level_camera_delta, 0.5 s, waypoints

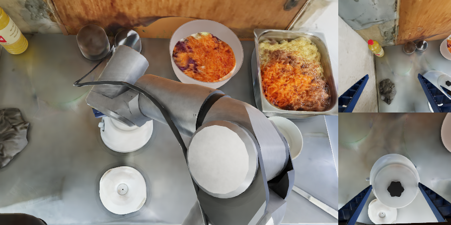R -88 685 260, -7 98 21, 96 1 27, 101. L -433 366 378, 8 82 57, 99 0 -13, 101. Camera 873, 5 94 35, 100 -5 0

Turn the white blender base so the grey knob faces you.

R502508498499500500500
